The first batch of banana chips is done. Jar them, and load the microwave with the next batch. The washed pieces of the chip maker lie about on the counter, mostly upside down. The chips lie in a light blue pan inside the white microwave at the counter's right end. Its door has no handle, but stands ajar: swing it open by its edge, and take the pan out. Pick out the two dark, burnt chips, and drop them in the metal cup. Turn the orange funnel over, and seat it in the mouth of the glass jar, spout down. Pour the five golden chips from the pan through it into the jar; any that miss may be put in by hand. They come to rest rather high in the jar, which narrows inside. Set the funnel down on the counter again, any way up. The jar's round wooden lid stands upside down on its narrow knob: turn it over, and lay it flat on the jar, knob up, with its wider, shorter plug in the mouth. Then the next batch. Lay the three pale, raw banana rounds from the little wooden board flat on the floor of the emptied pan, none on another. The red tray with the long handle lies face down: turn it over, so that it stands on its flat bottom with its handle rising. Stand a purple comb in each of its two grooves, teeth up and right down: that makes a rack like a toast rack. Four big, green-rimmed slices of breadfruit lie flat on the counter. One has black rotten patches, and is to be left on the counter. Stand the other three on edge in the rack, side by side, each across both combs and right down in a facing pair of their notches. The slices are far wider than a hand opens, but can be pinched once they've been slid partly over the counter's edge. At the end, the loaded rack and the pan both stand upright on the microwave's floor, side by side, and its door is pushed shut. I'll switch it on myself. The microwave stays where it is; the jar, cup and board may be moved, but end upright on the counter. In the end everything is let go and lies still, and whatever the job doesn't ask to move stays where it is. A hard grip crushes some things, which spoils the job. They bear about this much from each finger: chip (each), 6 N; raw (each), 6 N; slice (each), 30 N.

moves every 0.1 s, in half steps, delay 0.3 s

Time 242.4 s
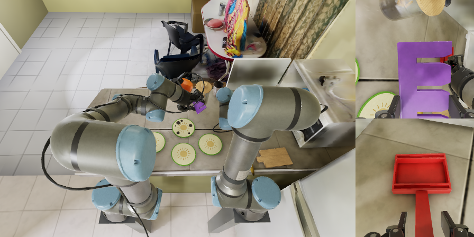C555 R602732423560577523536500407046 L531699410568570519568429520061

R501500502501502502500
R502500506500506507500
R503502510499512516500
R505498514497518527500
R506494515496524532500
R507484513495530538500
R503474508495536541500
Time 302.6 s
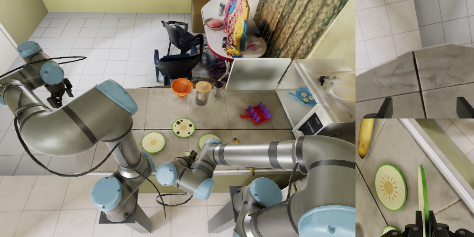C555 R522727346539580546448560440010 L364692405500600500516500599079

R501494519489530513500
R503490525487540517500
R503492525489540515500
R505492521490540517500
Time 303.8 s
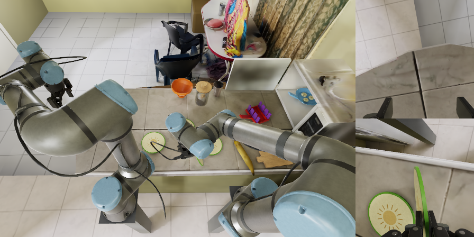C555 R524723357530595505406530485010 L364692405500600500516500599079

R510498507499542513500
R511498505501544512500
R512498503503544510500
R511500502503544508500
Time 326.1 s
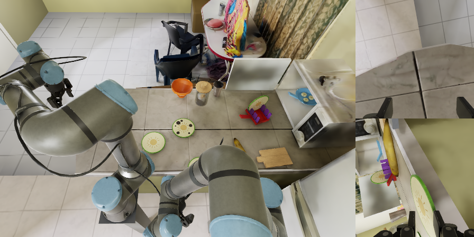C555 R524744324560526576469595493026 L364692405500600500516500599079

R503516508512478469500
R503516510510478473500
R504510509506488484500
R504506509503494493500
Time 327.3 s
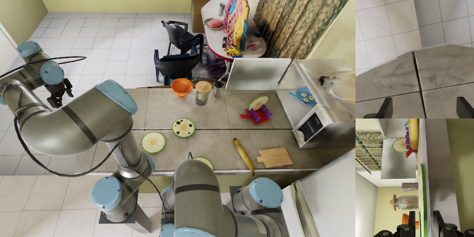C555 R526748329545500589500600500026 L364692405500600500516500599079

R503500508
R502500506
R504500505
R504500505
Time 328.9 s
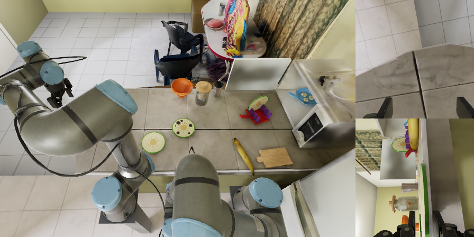C555 R528748334545500589500600500026 L364692405500600500516500599079

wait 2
R501490502491500504484
R501478502480500510484
R501470502474500511484
R502472503472500513500
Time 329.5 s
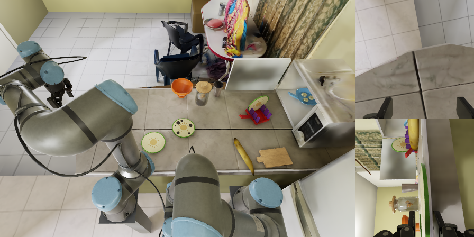C555 R528748334545501589499600499026 L364692405500600500516500599079

R504472505472500513500
R504472505472500513500
R502472506475502513500
R501474509475502513500
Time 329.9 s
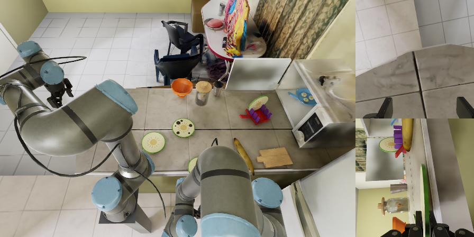C555 R529744334544518588492598484010 L364692405500600500516500599079

R503474510475502513500
R504476512472504513500
R504476512472506513500
R502476513475506513500
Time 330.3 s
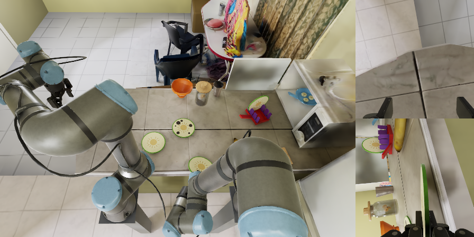C555 R529738336542536583483593468010 L364692405500600500516500599079

R502478516475508513500
R501478519475510513500
R501480519475510513500
R500480517478512514500
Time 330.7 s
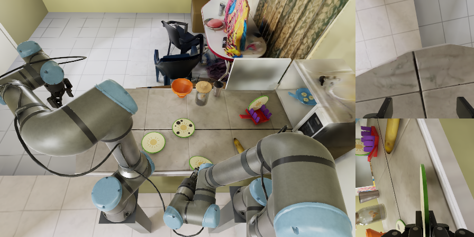C555 R529734338541553574474585454010 L364692405500600500516500599079

R500482520477516516500
R498484518481518514500
R500486520481520514500
R499486523481522514500
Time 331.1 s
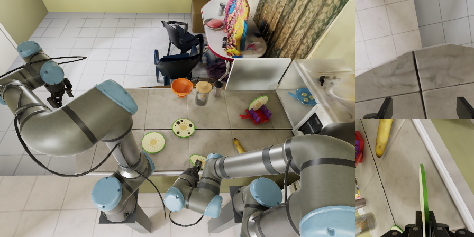C555 R530730341541567562463574444010 L364692405500600500516500599079

R500488520485520513500
R500488520485522513500
R501488522486528515500
R500490520488524511500
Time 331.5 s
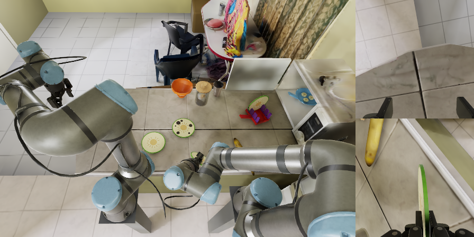C555 R530727345541578547449563441010 L364692405500600500516500599079

R500492517491524511500
R501492519489528513500
R503490525488540518500
R505492524488540518500
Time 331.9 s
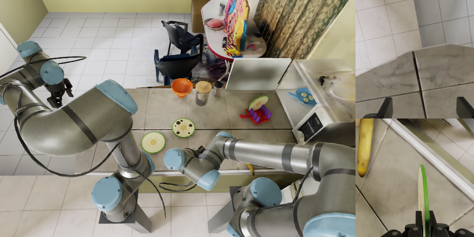C555 R530726349541584535436554445010 L364692405500600500516500599079

R505494521490540517500
R507494520492540516500
R507494520494542516500
R508494519496542515500
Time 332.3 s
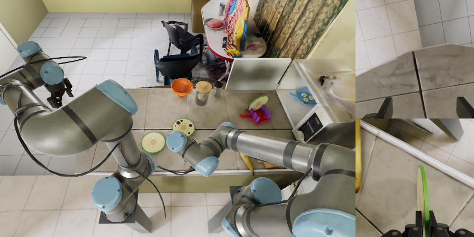C555 R530724353538590520419543459010 L364692405500600500516500599079

R509494516498542514500
R509496513498542514500
R511496512499542513500
R511496512499542513500
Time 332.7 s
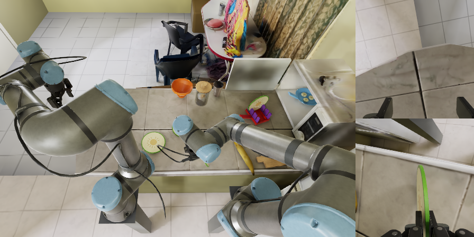C555 R532723356532594507408533481010 L364692405500600500516500599079

R511496512501542512500
R510496510502544513500
R506498505500528507500
R508500501500528507500
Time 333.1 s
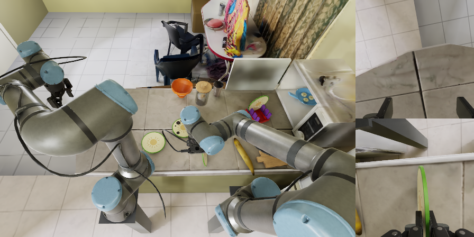C555 R534722359525597499403525506010 L364692405500600500516500599079

R508500501502532506500
R511500502504542509500
R510500500504540509500
R507500500502528506500
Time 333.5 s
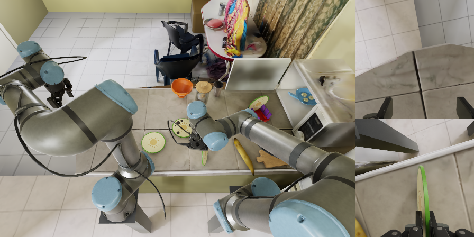C555 R536722360519598495406519527010 L364692405500600500516500599079

R506500501502526506500
R506500501502524506500
R508500501502528506500
R504500499504530505500
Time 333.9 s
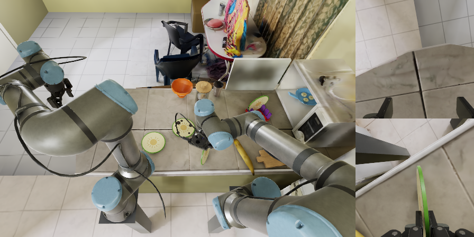C555 R537722360513599494413514548010 L364692405500600500516500599079

R505500496504532505500
R505500496505528504500
R503500498504526502500
R503500498504526502500
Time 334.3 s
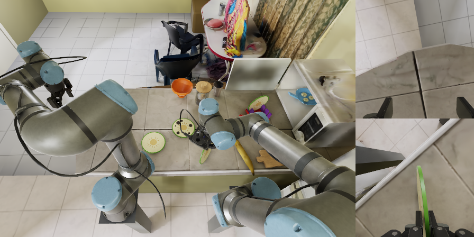C555 R538722360508599494423510563010 L364692405500600500516500599079

R503500498504528505500
R503500498502518503500
R503502498502518503500
R502502496504522502500
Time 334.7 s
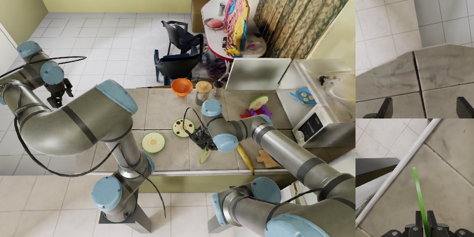C555 R539721360505600496435507576010 L364692405500600500516500599079

R503500498505528504500
R500500497502520503500
R503500498502520503500
R503502498502522503500
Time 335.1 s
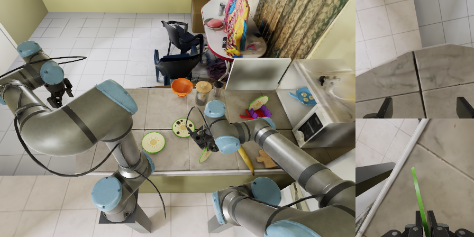C555 R540722359503600497446504584010 L364692405500600500516500599079

R505500496504528502500
R502500499501518502500
R500500497501508502500
hold
